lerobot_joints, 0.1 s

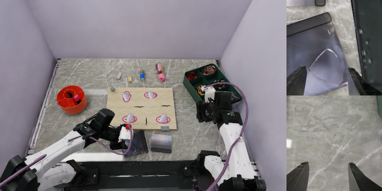R joints -10 52 46 -47 -10 -16, 224 -319 157, 62 8 -78, 16 -99 2, 43. L joints -44 64 37 -24 45 40, 119 55 127, -16 -82 -55, -98 19 1, 44. Camera -152 30 972, 53 -7 -85, -8 -100 3
{"right_j1.pos": -9.8, "right_j2.pos": 51.6, "right_j3.pos": 45.6, "right_j4.pos": -47.2, "right_j5.pos": -9.9, "right_j6.pos": -15.5, "right_grip.pos": 50, "left_j1.pos": -44.0, "left_j2.pos": 63.6, "left_j3.pos": 36.5, "left_j4.pos": -24.2, "left_j5.pos": 44.8, "left_j6.pos": 40.2, "left_grip.pos": 50}

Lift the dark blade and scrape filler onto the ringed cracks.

{"done": true}
